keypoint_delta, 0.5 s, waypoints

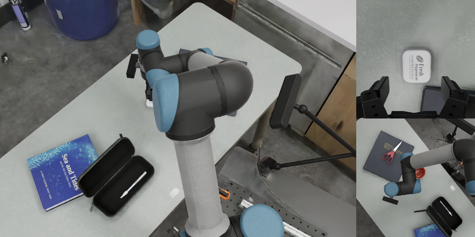R -93 1214 839, 0 100 0, 13 0 99, 62. Camera 1304, 0 86 51, 100 0 0

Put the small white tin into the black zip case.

R501572502498499497500499506
